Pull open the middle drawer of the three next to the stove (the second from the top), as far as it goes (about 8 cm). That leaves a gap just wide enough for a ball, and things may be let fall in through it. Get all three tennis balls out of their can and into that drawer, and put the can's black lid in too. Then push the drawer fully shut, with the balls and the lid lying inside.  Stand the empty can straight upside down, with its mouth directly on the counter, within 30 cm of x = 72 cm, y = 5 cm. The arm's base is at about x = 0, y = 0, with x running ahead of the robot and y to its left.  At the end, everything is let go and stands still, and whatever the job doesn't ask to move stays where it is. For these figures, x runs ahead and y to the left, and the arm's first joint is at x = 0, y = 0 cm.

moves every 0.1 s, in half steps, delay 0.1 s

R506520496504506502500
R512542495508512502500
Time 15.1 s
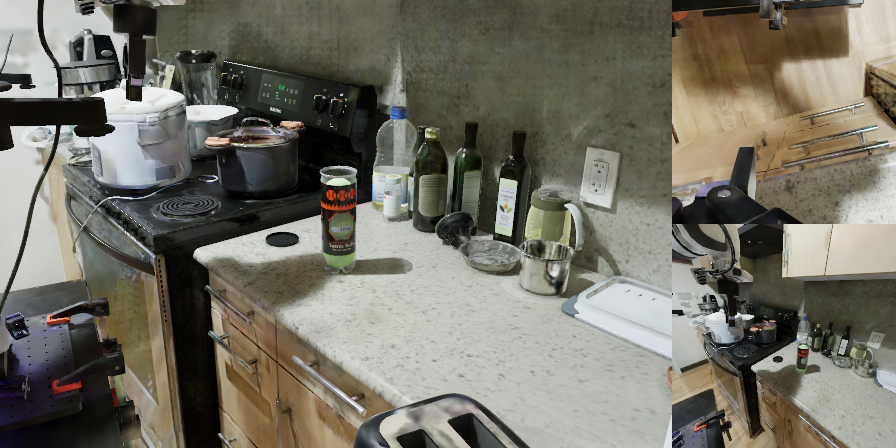C522 R408554520491598482462513592088e338470440

R525584489518526505500
R533620484525538509500
R539650476531548512500
R544666472535554512500
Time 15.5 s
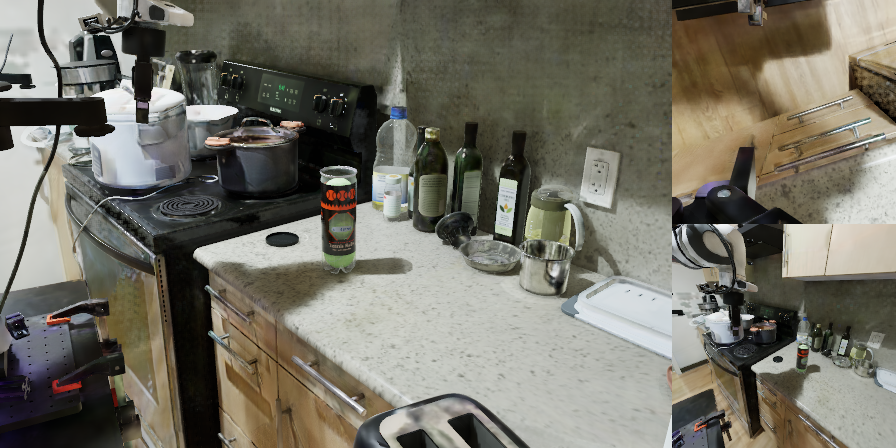C522 R412565519487599492472504596088e339470441

R546674471535556512485
R546674471535556512485
R548674471535554512483
R550674471535552512493
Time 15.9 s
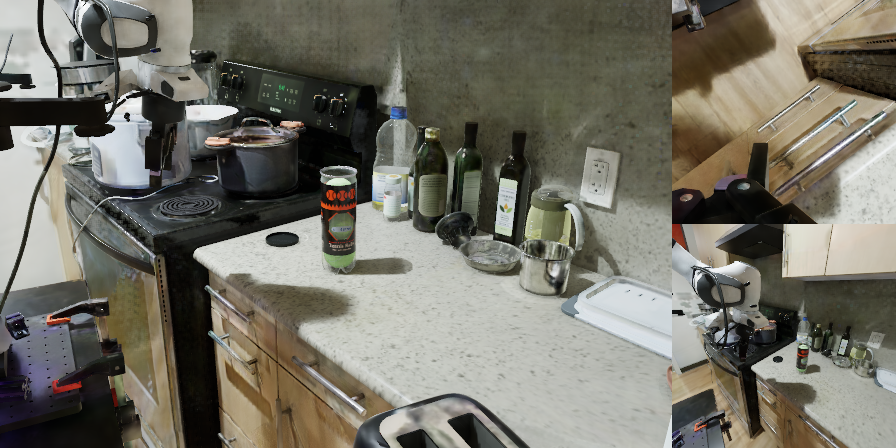C522 R418591516482597515501485599074e347468444

R554676471535552512491
R556678471533552512500
R558682473531550512492
R560688473531550512500
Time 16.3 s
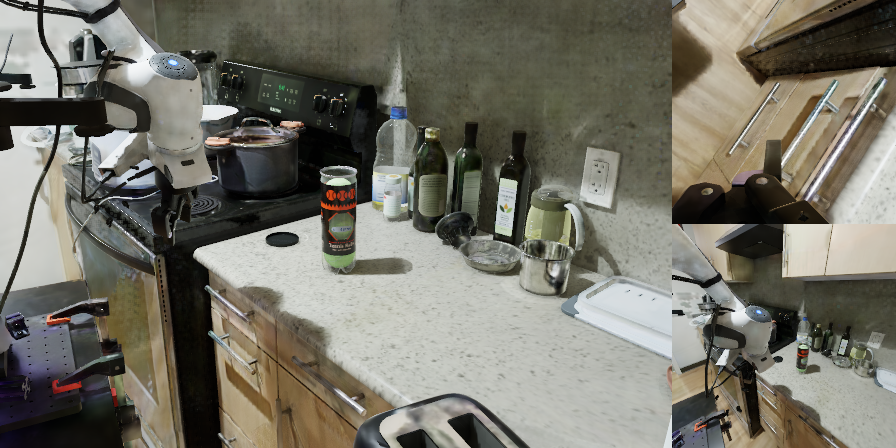C522 R424615512483590539530467589063e366469452

R569690480531548510492
R579696481532546508500
R585698487536540504492
R589700491538536498500
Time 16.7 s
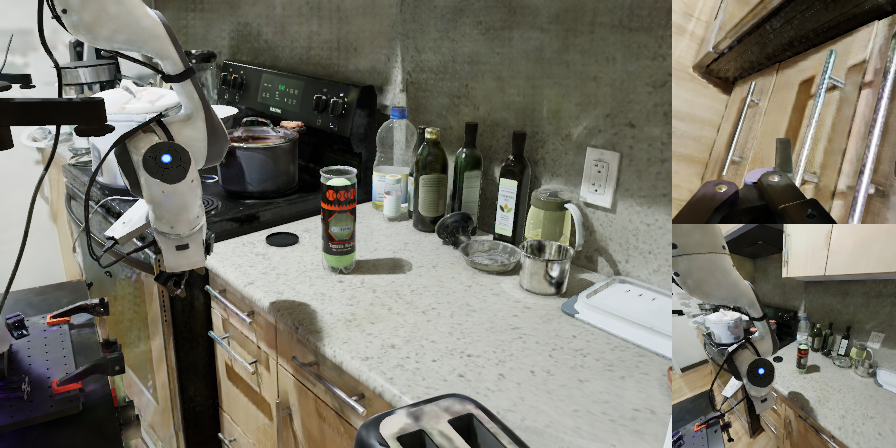C522 R431643508491580559555455570053e397483464

R592698497539530490492
R590698501539524484500
R586686509535516480493
R581674513533510476500
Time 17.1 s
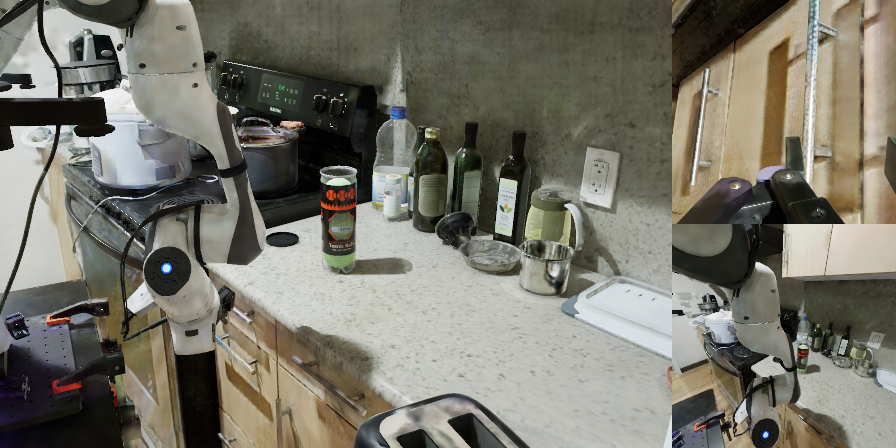C522 R440665507501569572561442554045e420504467

R569646526527504476494
R560620536523502475500
R545590545517502479495
R537568552513502483500
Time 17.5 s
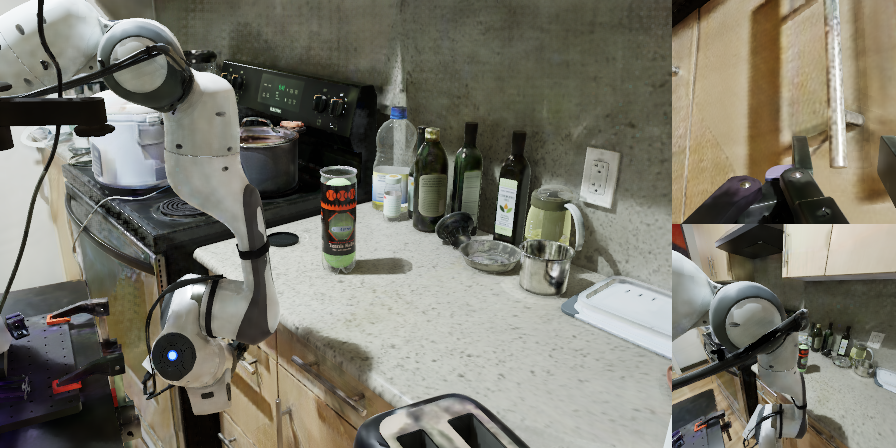C522 R448686510509558581556430544038e433528465

R529544550509502488500
R526530544504502492500
R522520535502500494500
R518516531
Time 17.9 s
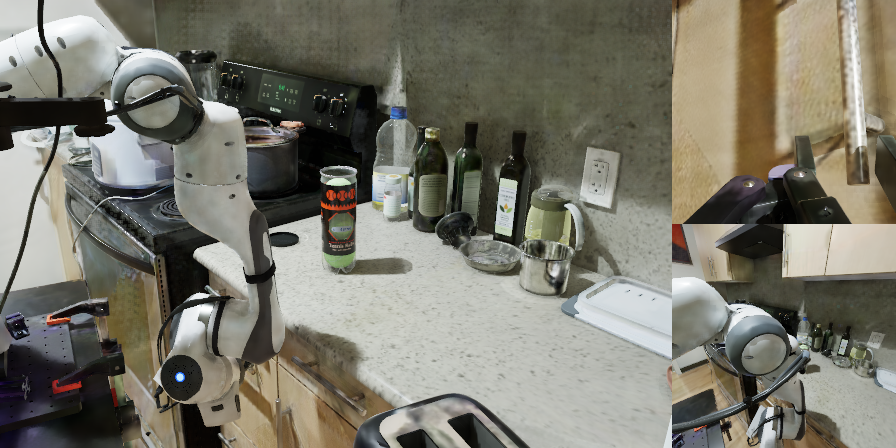C522 R451693517512554583553426541036e434538466

R513512521
R507510512
R506510504
R504508500
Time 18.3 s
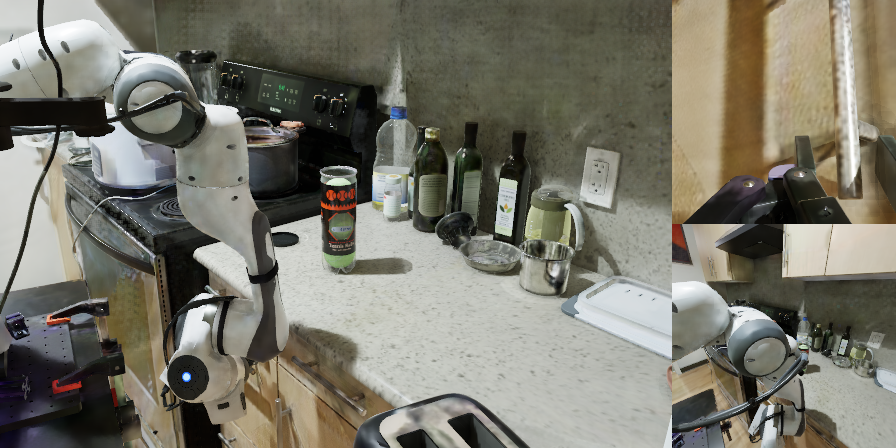C522 R452693520512553584552425540036e434540467

R504508500
R504508500
R504508500
R502506500
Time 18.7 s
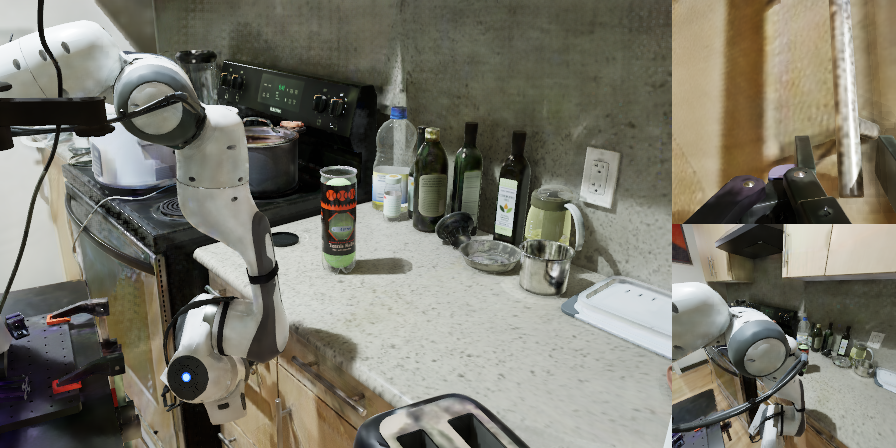C522 R453694520513553584552425540036e434540468

R500504500
hold
hold
R502498498500500498464
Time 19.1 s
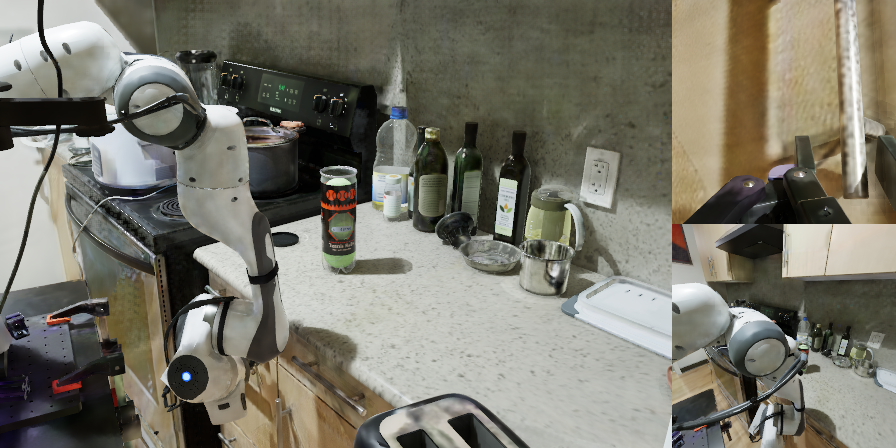C522 R453694521513554583552425541036e434541468

R502498498500502500464
R502498500500502500467
R502496500500500500476
R498498498500500500485
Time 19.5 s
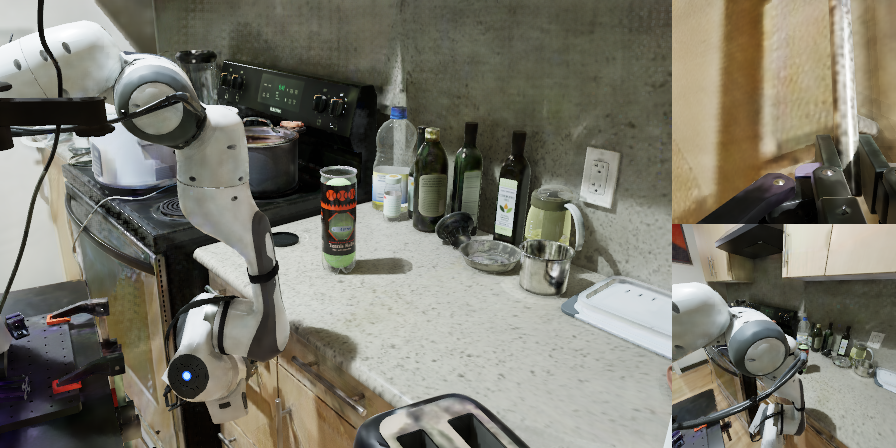C522 R454694521514554583552424540013e434540468

R498498498500500502487
R479490485492498508487
R458482469485496515487
R439484454479496525490
R421484441474498533490
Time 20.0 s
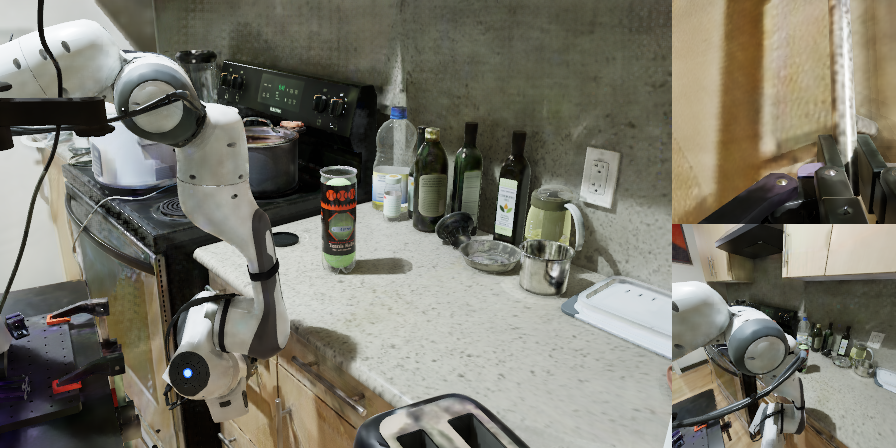C522 R453694521513555582552426542013e434539469

R412484433474498537490
R406484428474498539490
R412484433476498535490
R420482437478498531490
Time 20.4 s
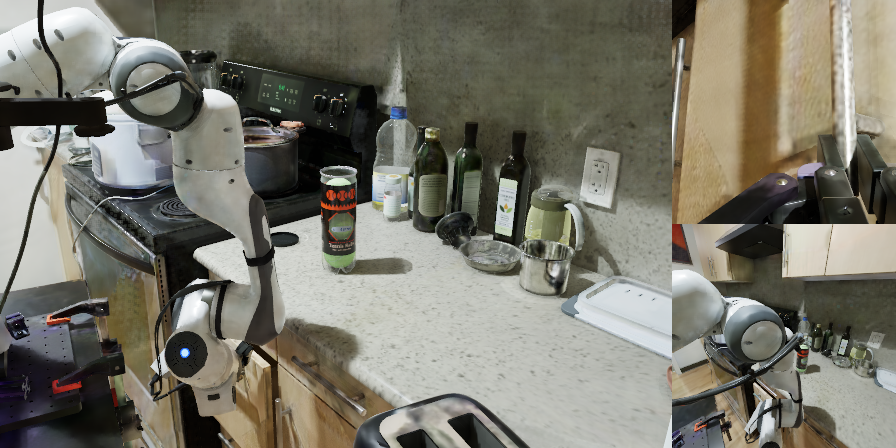C522 R445694514505566575562439550013e432534471

R431482446485498523490
R441482452491498518490
R448480457495498514490
R452480459497498512490
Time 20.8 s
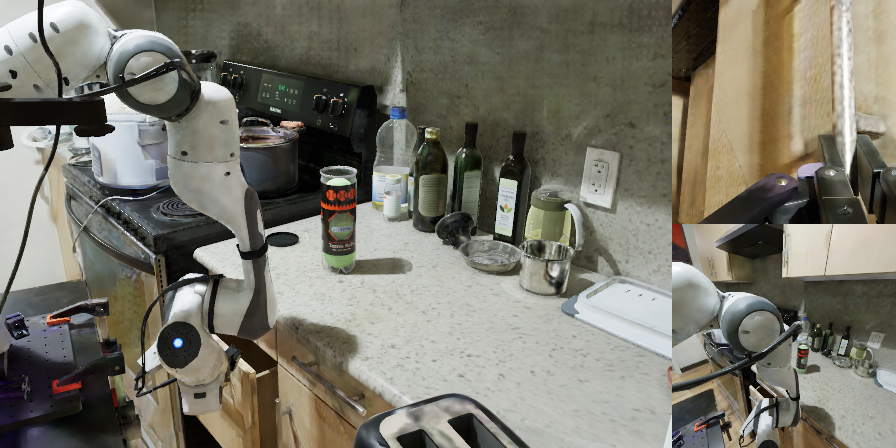C522 R440694510501570571565445553013e431531471

R454482461497498512490
R452484461495498512490
R452486461495496512490
R448490461495496512490
